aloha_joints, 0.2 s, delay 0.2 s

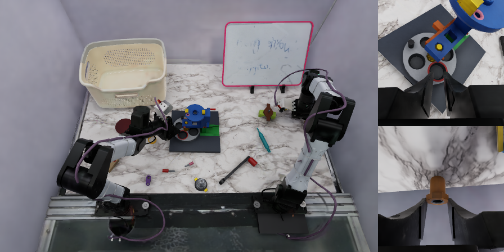R joints -18 124 95 -59 14 -100, 375 -513 49, -6 -24 -97, 98 -17 -2, 36. L joints -21 84 28 28 34 -5, 300 96 89, 49 -78 -39, -71 -62 34, 20. Camera -168 55 940, 49 -1 -87, -1 -100 1
[-0.369, 1.462, 0.492, 0.490, 0.600, -0.089, 0.21, -0.317, 2.160, 1.653, -1.028, 0.252, -1.738, 0.39]

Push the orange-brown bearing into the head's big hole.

[-0.369, 1.462, 0.492, 0.490, 0.600, -0.089, 0.21, -0.310, 2.142, 1.702, -1.082, 0.264, -1.740, 0.00]
